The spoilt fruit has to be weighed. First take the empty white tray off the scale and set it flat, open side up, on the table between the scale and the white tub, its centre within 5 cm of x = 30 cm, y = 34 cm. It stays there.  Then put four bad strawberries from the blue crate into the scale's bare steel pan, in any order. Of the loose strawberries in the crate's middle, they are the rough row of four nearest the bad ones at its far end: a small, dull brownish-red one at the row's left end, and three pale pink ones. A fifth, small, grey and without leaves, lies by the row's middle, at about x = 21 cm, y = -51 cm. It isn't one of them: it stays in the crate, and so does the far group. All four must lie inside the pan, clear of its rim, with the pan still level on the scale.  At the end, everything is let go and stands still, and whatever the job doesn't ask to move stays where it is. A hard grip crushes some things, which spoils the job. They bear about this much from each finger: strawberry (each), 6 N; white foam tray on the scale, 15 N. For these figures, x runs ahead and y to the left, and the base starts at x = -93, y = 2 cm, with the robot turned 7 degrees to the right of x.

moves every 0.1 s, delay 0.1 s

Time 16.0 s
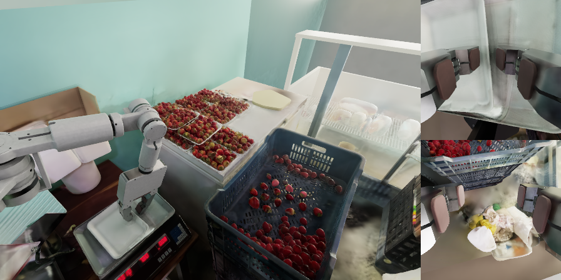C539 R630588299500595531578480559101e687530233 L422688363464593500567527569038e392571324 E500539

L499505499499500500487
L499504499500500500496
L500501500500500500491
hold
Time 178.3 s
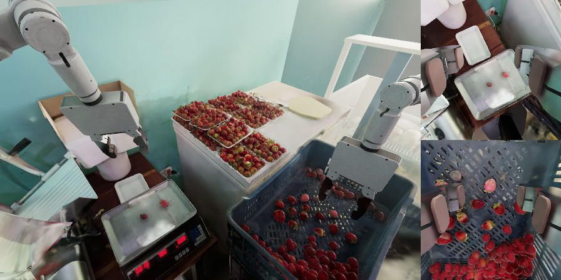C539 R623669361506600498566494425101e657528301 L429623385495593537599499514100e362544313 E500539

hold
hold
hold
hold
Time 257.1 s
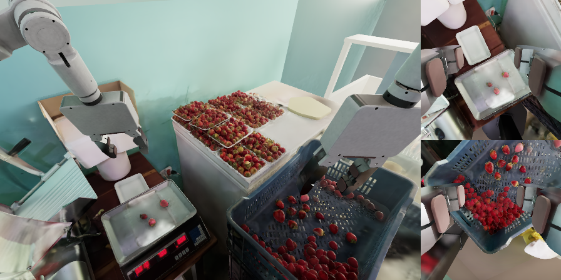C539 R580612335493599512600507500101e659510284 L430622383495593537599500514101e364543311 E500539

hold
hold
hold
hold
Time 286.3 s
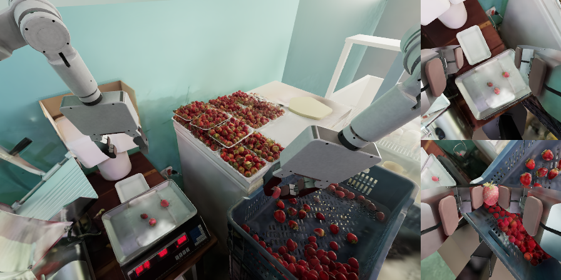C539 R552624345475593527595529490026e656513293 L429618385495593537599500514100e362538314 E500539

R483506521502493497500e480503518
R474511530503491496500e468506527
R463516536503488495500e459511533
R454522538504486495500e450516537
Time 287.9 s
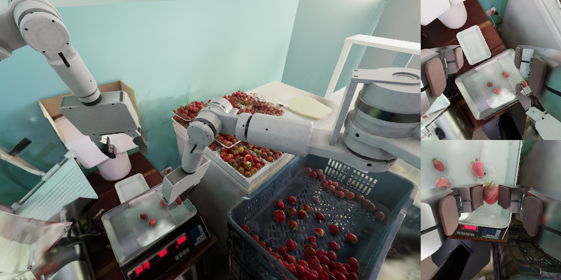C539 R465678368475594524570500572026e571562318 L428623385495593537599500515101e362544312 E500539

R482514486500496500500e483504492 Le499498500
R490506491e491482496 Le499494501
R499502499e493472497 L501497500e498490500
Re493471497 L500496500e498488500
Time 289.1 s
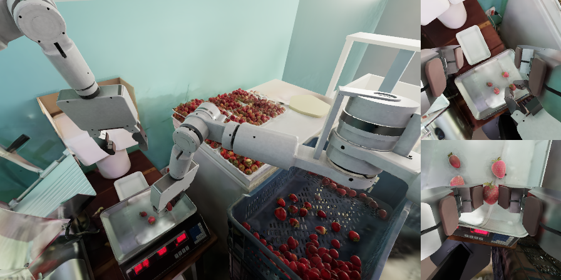C538 R457676364475594523568500573026e563565314 L426617386496593537599499513100e359540314 E500539

Re493470497 Le496490500
Re493470497 Le496490500
Re493470497 Le496489500
R500505501
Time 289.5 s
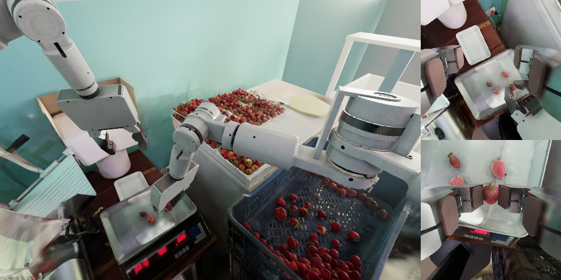C538 R457676364475594523568500573026e563566314 L426617386496593537599499513102e359540314 E500539

R500510501499500499500
R500514500e497521497
R497515496
R500511498500500500512
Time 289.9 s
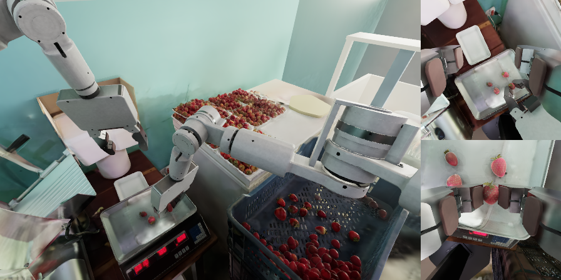C538 R457680365476594523568500573026e562571313 L426617386496593537599499513100e359540314 E500539

R499507498500500500512
R500502500500500500515
R500498500499500500511
R500492500
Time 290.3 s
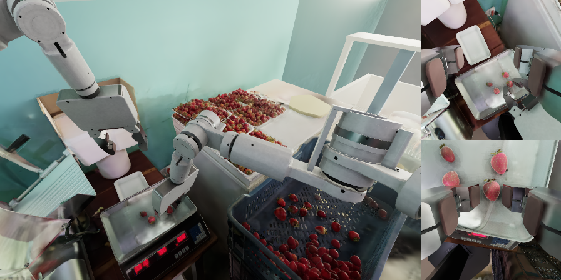C538 R457681365475594522568500573050e562573313 L426617386496593537599499513102e359540314 E500539

R499488500
R499491501
R500491500501500500521
R500489499500500500523
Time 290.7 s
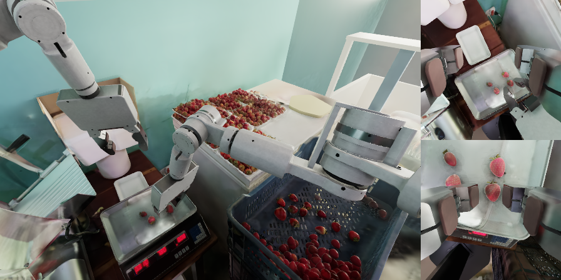C538 R457677364475594523568500573062e562571313 L426617386496593537599499513101e359540314 E500539

R499487500500500501538
R500487501500500500530
R501487501500500500511
R500487500
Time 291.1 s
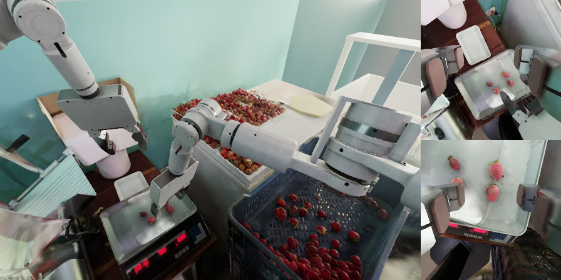C538 R458672365475594523568500573101e563569314 L426617386496593537599499513102e359540314 E500539

R499492500
R499498500
hold
hold
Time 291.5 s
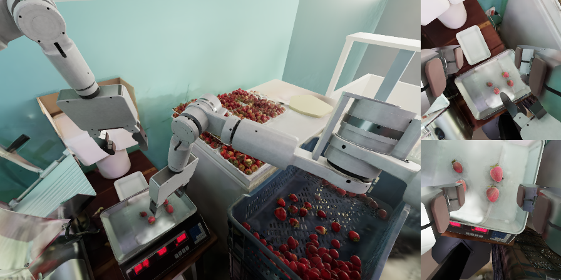C538 R457670365475594523568500573101e563568314 L426617386496593537599499513101e359540314 E500539

hold
hold
hold
hold
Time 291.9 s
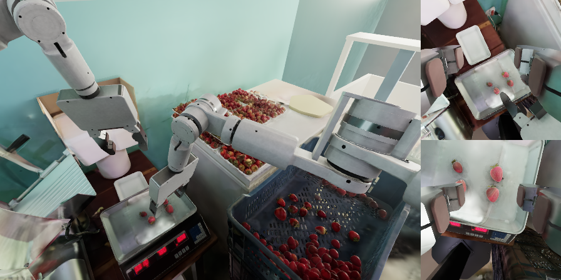C538 R457670365475594523568500573101e563568314 L426617386496593537599499513101e359540314 E500539

hold
hold
hold
hold
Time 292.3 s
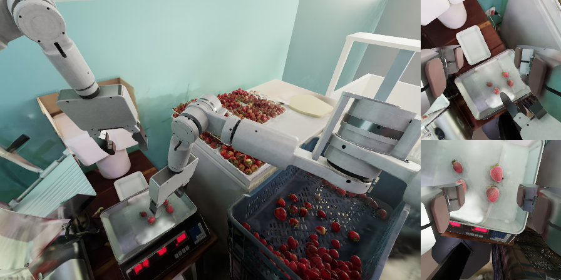C538 R457670365475594523568500573101e563568314 L426617386496593537599499513102e359540314 E500539

hold
hold
hold
hold
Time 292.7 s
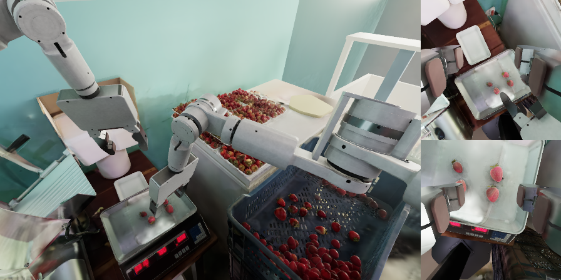C538 R457670365475594523568500573101e563568314 L426617386496593537599499513100e359540314 E500539

hold
hold
hold
hold
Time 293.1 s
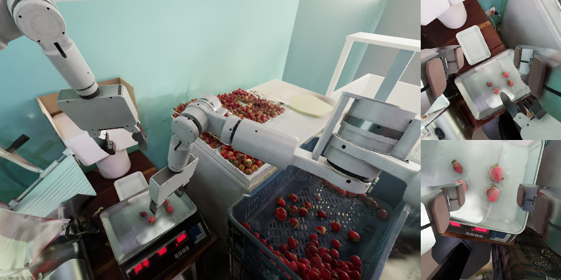C538 R457670365475594523568500573101e563568314 L426617386496593537599499513102e359540314 E500539

hold
hold
hold
hold
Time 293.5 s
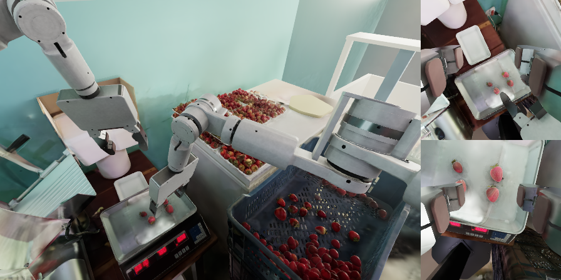C538 R457670365475594523568500573101e563568314 L426617386496593537599499513100e359540314 E500539

hold
hold
hold
hold
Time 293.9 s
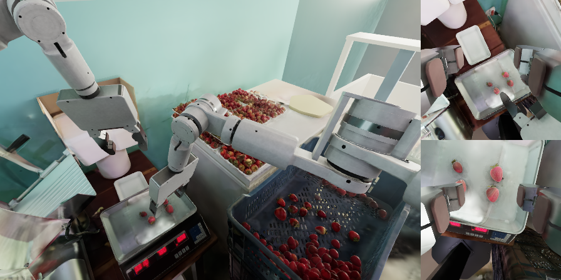C538 R457670365475594523568500573101e563568314 L426617386496593537599499513102e359540314 E500539

hold
hold
hold
hold
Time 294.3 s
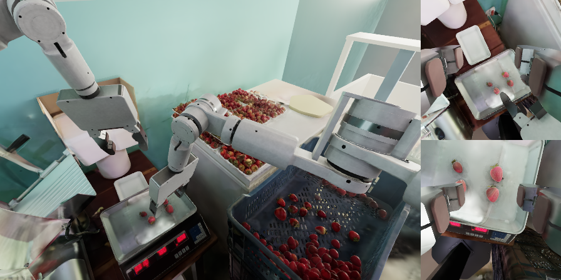C538 R457670365475594523568500573101e563568314 L426617386496593537599499513101e359540314 E500539

hold
hold
hold
hold
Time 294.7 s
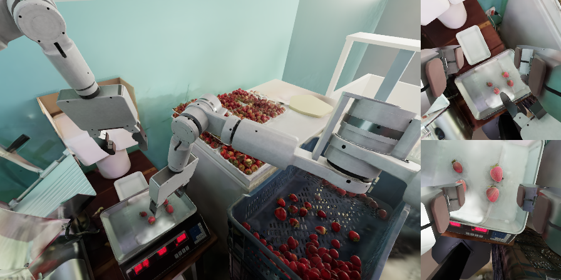C538 R457670365475594523568500573101e563568314 L426617386496593537599499513101e359540314 E500539

hold
hold
hold
hold
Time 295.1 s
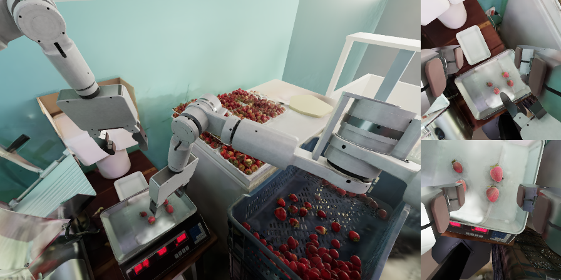C538 R457670365475594523568500573101e563568314 L426617386496593537599499513102e359540314 E500539

hold
hold
hold
hold
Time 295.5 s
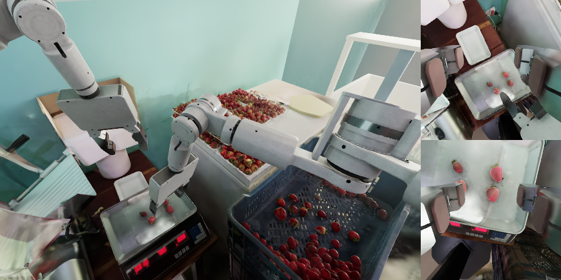C538 R457670365475594523568500573101e563568314 L426617386496593537599499513100e359540314 E500539

hold
hold
hold
hold
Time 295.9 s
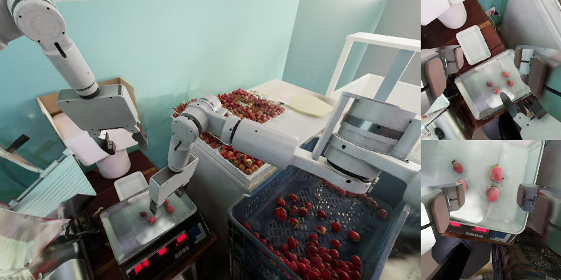C538 R457670365475594523568500573101e563568314 L426617386496593537599499513102e359540314 E500539

hold
hold
hold
R509487502e510494505
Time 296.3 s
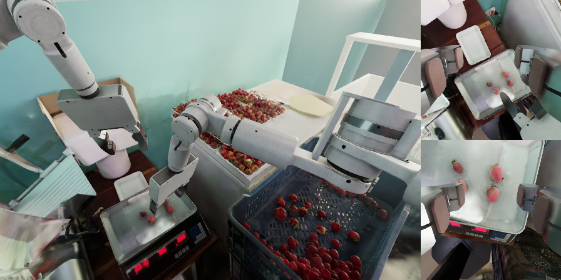C538 R457670365475594523568500573101e565566315 L426617386496593537599499513100e359540314 E500539

R529457502e533481515
R548436502e552471520
R544445502e546474516
R522475503e524488507
